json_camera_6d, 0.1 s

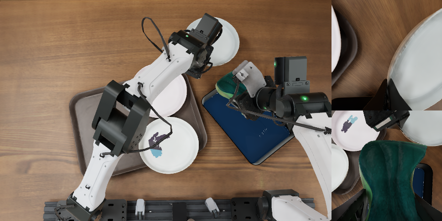R 202 -42 769, -39 -14 91, 72 -66 21, 51. L 107 -152 900, 22 -1 98, 44 -89 -11, 3. Camera 890, -1 -30 -95
{"right": {"position": [0.202, -0.042, 0.769], "rotation": [-0.571, -0.740, -0.356, 0.724, -0.658, 0.205], "gripper": 0.051}, "left": {"position": [0.107, -0.152, 0.900], "rotation": [-0.870, -0.458, 0.186, 0.444, -0.889, -0.111], "gripper": 0.003}}

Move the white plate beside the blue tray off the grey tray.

{"right": {"position": [0.201, -0.039, 0.771], "rotation": [-0.573, -0.740, -0.353, 0.721, -0.659, 0.213], "gripper": 0.047}, "left": {"position": [0.105, -0.138, 0.940], "rotation": [-0.884, -0.441, 0.157, 0.435, -0.898, -0.071], "gripper": 0.000}}
